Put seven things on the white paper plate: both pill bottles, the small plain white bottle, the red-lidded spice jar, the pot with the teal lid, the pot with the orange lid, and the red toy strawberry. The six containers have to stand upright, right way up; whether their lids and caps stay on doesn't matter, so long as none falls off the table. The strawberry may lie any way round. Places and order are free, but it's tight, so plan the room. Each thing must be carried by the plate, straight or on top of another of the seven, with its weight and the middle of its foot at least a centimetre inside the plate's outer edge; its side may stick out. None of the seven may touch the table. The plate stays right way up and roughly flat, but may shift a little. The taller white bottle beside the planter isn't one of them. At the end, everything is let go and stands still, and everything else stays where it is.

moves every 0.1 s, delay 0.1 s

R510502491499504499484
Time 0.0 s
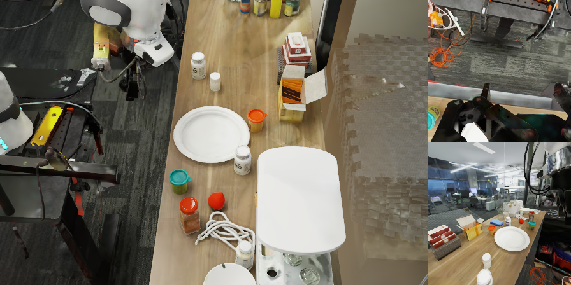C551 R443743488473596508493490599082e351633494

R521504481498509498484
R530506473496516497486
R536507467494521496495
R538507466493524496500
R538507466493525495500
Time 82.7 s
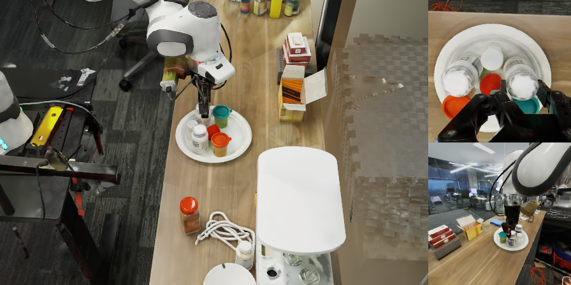C551 R493774495500600500506500600040e391647495

R498498501
R498498501
R498498501
R498498501
R499499501
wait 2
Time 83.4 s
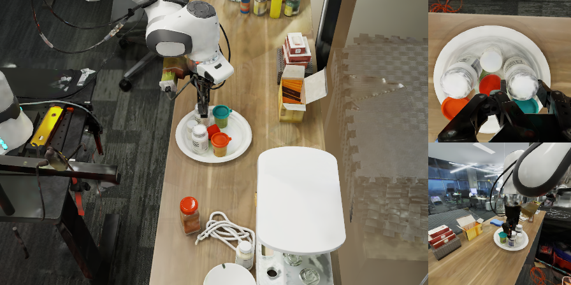C551 R493774496500600500506500600040e391647495

hold
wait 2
R500501500500500500514
R500502500500500500513
R500501500500500500513
R500501500500500500509
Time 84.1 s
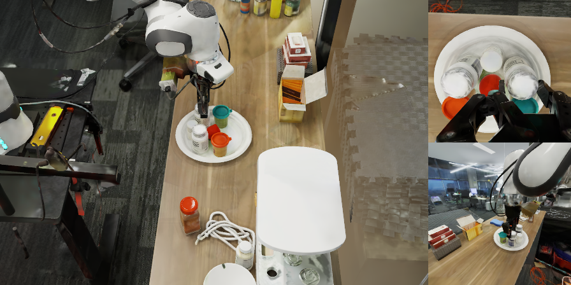C551 R493774496500600500506500600052e390646495

R500483500
R500466499
R499454491500500500513
R496449483500500502513
R494459470501500503512
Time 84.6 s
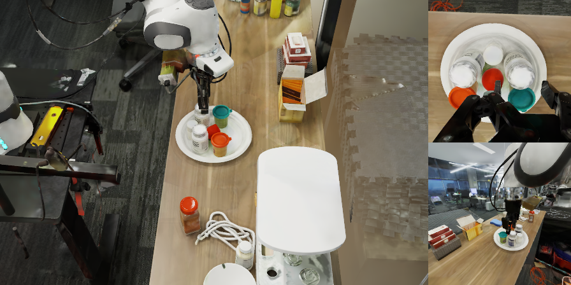C551 R493766495502600500506500600058e387645495

R493473461501500504500
R493487454501500505500
R494496452500500506500
R496499452501500506500
R497499454501499506500
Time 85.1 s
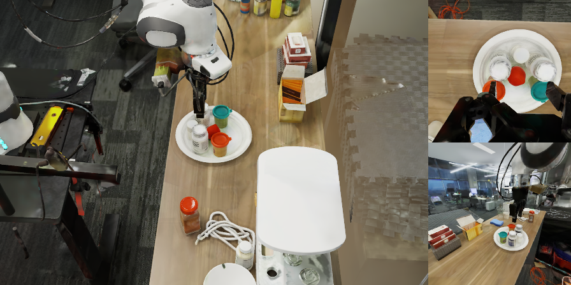C551 R490756480500600500506500600066e382642492

R499500454501499506500
R500501453501499506500
R501502453501500506500
R501503453501500506500
R502503452501500506500
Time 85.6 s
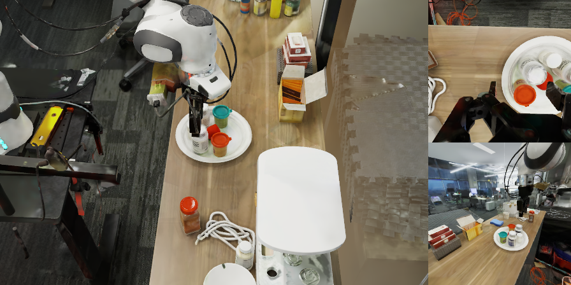C551 R487755461495600500506501600066e383643488

R502503452501499506500
R502502452501499506500
R502502452501500506500
R502502451501500506500
R502503451501500506500
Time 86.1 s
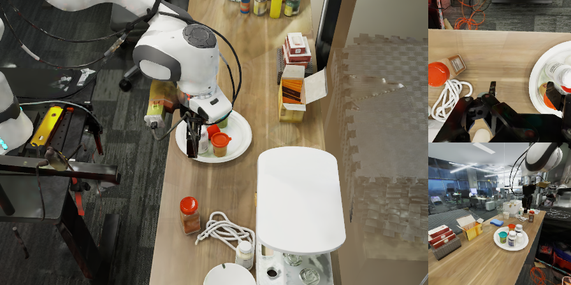C551 R486754445492600500506501600066e386645484

R502503451501500506500
R502503450501499506500
R502504450501499506500
R502504450501500506500
R503504463501500506500
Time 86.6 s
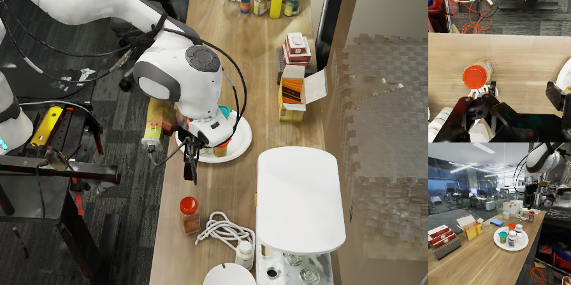C551 R484753428488599500506501600066e389648479

R503507466501500505500
R504508470501500504500
R503509471501500504500
R502508476501500504500
R503512481502500503500
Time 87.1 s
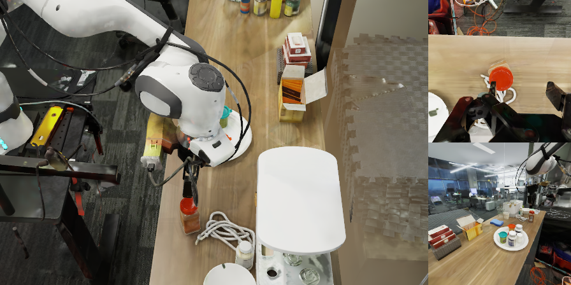C551 R483754417485599500506501600066e393652475

R503514486502500503500
R503516489502500503500
R503516490
R503515491
R503515491
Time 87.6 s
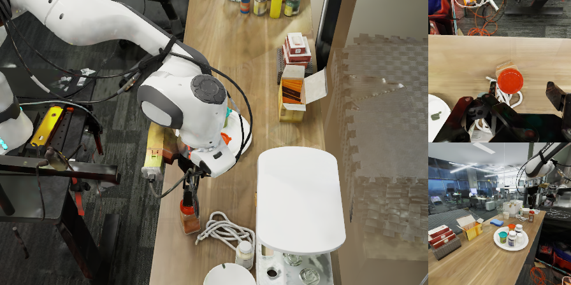C551 R483757413484599500506500600066e395655473

R503514490
R503513490
R504511491
R505509492
R506507492
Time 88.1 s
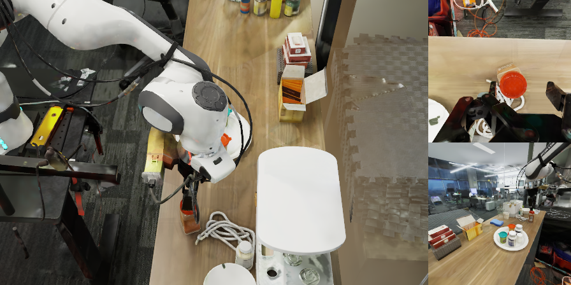C551 R482760413483599501506500600066e396656472

R506507493
R505506494
R503505496
R502502499
hold
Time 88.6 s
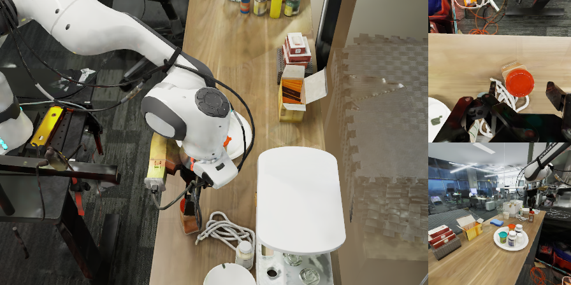C551 R484762410483599501506500600066e398658470

R499498503
R498497503
R497498503
R497498502
R497499501
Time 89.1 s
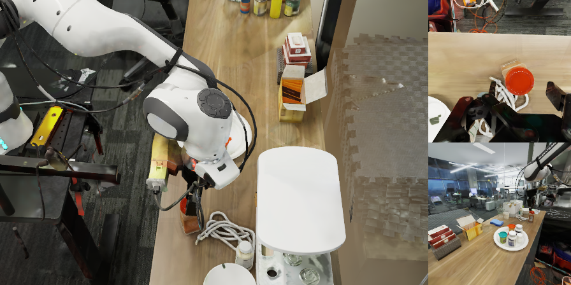C551 R484762411483598501506500600066e398659470

R498499501
R498499501
R498499501
R498499501
R498499501
R498499501
R498499501
R498499501
R498500501
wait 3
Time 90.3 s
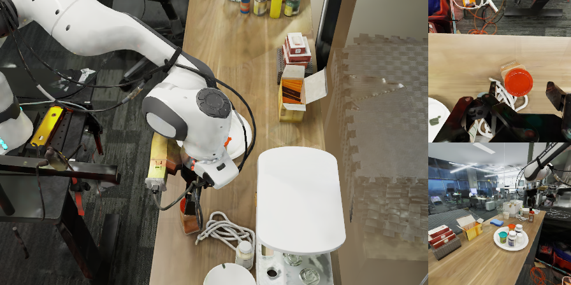C551 R484761411482598502506499600066e398659470

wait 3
R503510498
R505520497
R506524496
R509527494
R509523493499500499460
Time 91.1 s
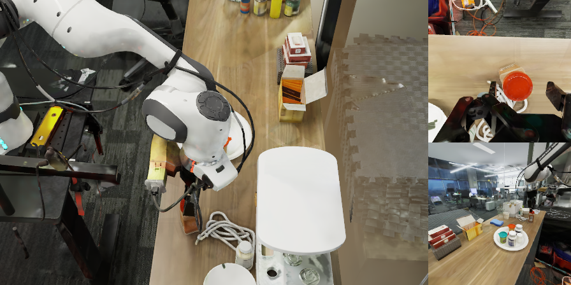C551 R483764412482598502506499600066e398659470

R509518494499500499460
R509513494499500498460
R509509494499500498460
R508507495499500498460
R508506495499500498460
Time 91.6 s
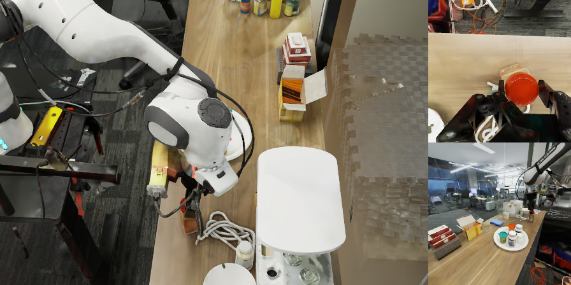C551 R483768411481598502506499600045e400661469

R505501499499500498460
R502495502499500498460
R504478511
R506460519
R505462518
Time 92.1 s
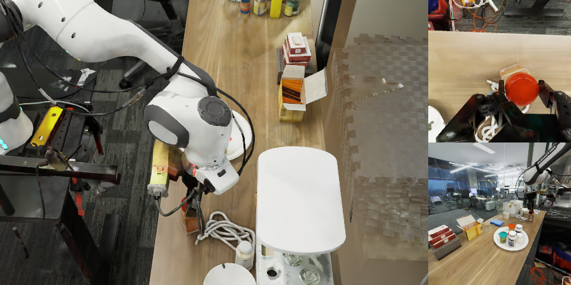C551 R485767412483598502505499600045e399660470

R500471514
R497485508
R495495504
R495499502499502503490
R495499502499502503490
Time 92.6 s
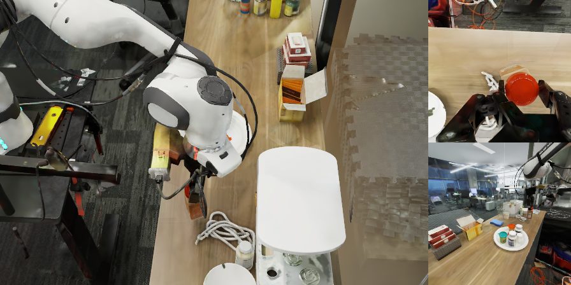C551 R486759415485599502505499600045e397657472

R497498501
R499497500
R499497499
R500497498
R500497497
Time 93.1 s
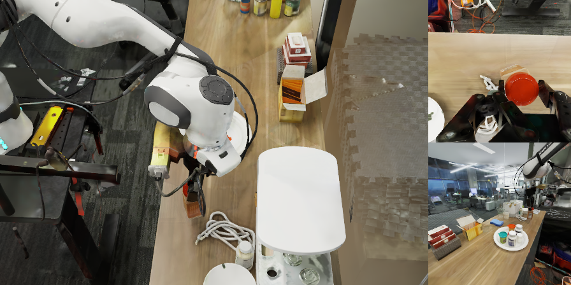C551 R485759417482598501506500600045e397657472

R500498498
R501499498
hold
hold
hold
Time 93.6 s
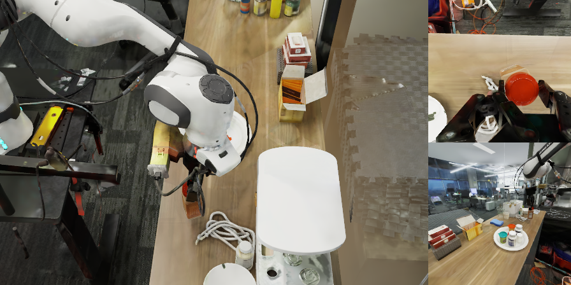C551 R485758416482598501506500600045e397656473

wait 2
R501479500
R501457500
R503439502
R503429505
R508441516500503499490
R514458526500506499490
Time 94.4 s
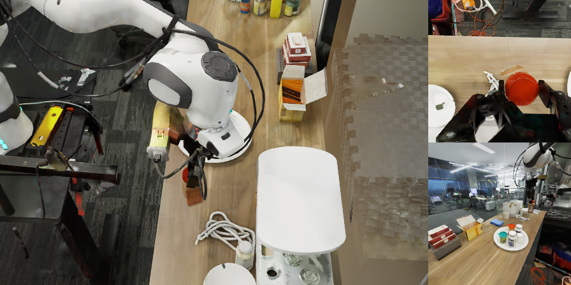C551 R486741417482598501507500600045e395654474

R520481535500509499490
R524497540501511500490
R526505543501512500490
R528508543502513499490
R530509543502513499490
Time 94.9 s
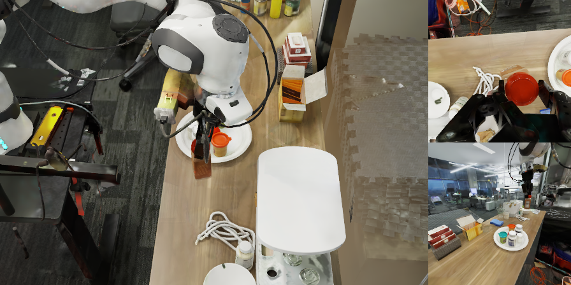C551 R492733429482598501518502598045e395653478

R530509543503513499490
R530508543503514499490
R530508543503514499490
R531507543503513499490
R531507543502513499490
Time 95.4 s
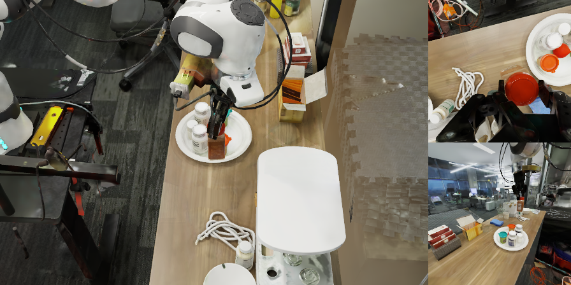C551 R501734445483598504533502594045e400656482

R531508543502510499490
R531508543503507499490
R531508544503504499490
R531508543503502499490
R531508543503502499490
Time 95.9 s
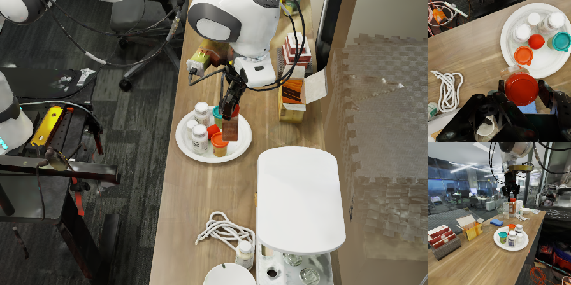C551 R510736461483599504541503591045e405660486

R531508543503502499490
R531510543503502499490
R530513543503501499490
R521523538504501499490
R513533533504501499490
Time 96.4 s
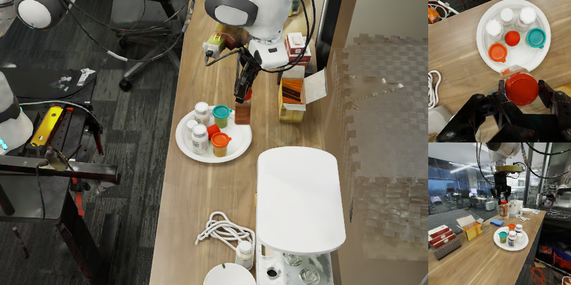C551 R519738477484599504542503591045e411667490

R501541522504502499490
R494546513504502498490
R487546508504502498490
R483542506504502498490
R482531507504501498490
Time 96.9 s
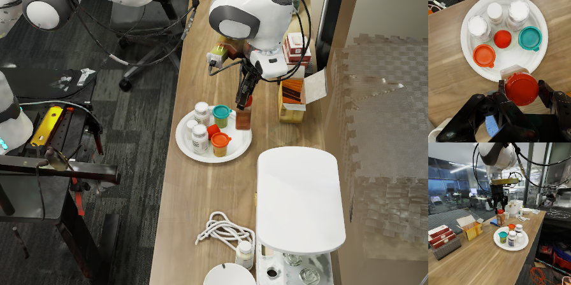C551 R518755482482598504542504591045e412669492

R483523508504501498490
R485517509504501498490
R487515509504501498490
R489513508504501497490
R491512508504501497490
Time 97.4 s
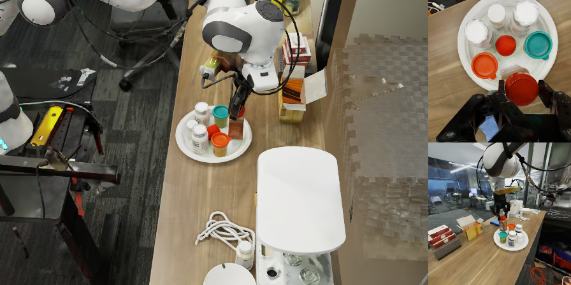C551 R514762482482598504542504591045e411666493

R493510507503500497490
R494510507503500497490
R496510507503500497490
R496510507503500498490
R497507506503500498490
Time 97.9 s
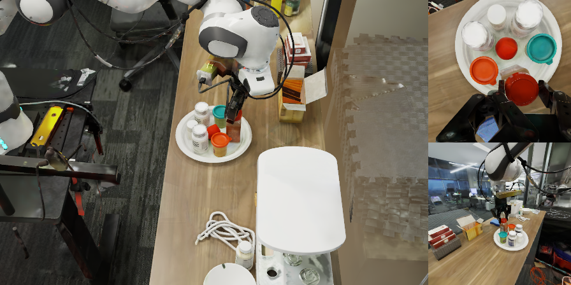C551 R513766483482598504542504591045e410666493

R498505506503500497490
R499503505503500497490
R499502505503500497490
R499502505504500498490
R499501505504500498490
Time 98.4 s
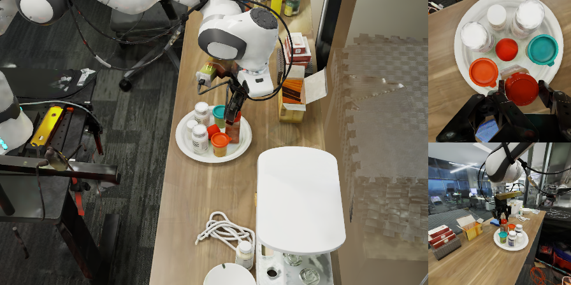C551 R512767483482598504542504590045e410665493

R498501505503500498490
R498500503503500498490
R498500502
R499499500
hold
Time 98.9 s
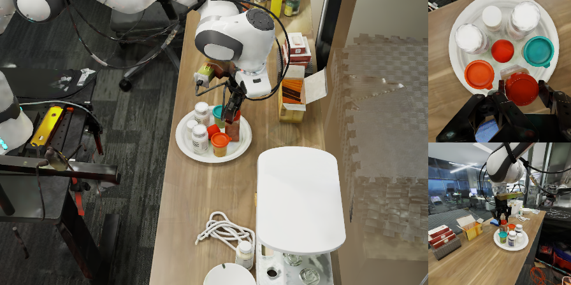C551 R512767485484599507543500590045e409664493

hold
hold
hold
hold
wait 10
R501502500499500500514
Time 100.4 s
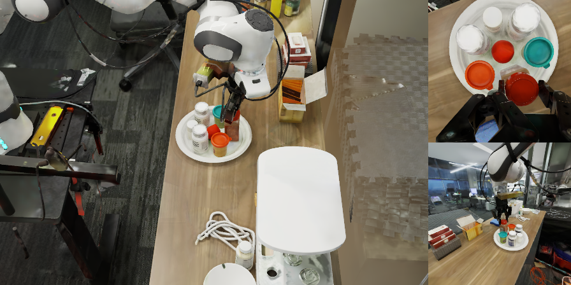C551 R512767484484598508543499590045e408664492

R501503500499500500513
R501502499499500500513
R501501500499500500509
R501490500
R500479500
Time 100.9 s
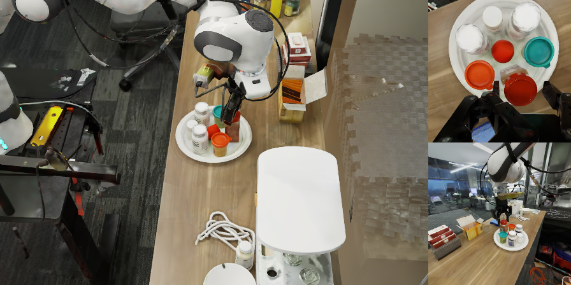C551 R512767484485599508543499590058e408664492

R499465500499500501508
R494454500499500502508
R491446500499500502507
R489443499
R488459499
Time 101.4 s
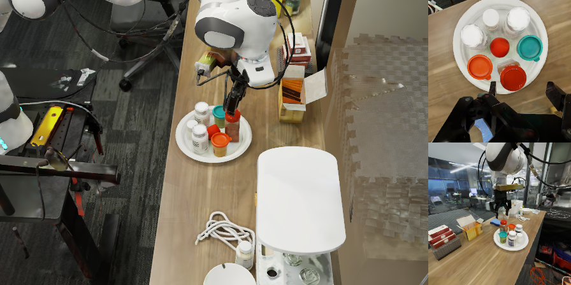C551 R514755485486599508542498591066e407662492

R489476498499501503500
R490491497498501503500
R491498497498501503500
R491499497498501503500
R491499497498501503500
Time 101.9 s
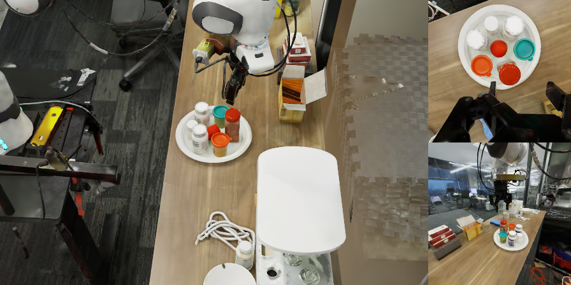C551 R513747485487599509542498591066e404659492

R493499497498501503500
R495499497
R497499499
R499498500
hold
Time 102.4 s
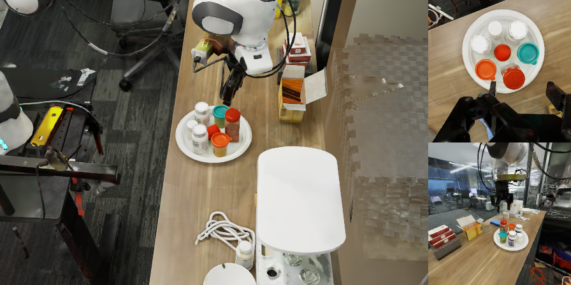C551 R511747484484598508543500590066e404659492

hold
hold
hold
hold
hold
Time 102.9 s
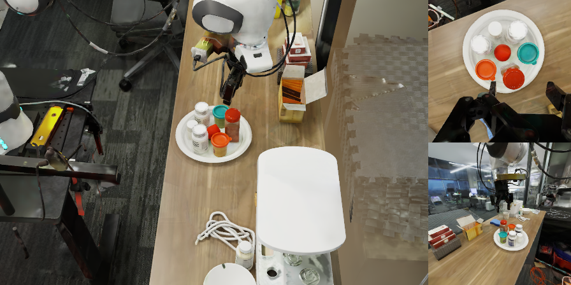C551 R511747484484598507543501590066e404659493

hold
hold
hold
hold
hold
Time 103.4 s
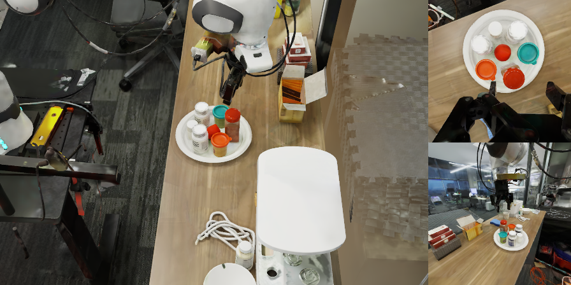C551 R511747484484598507543501590066e404659493

hold
hold
hold
hold
hold
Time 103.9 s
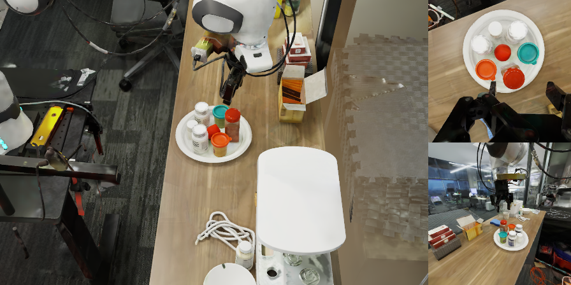C551 R511747484484598507543501590066e404659493

hold
hold
hold
hold
hold
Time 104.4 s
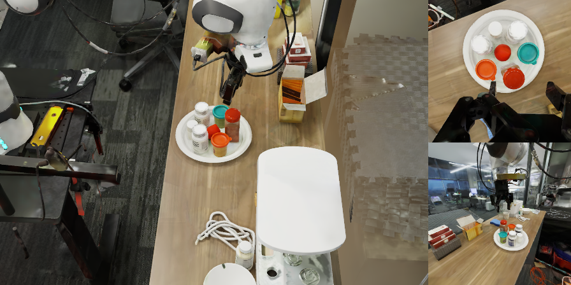C551 R511747484484598507543501590066e404659493

done
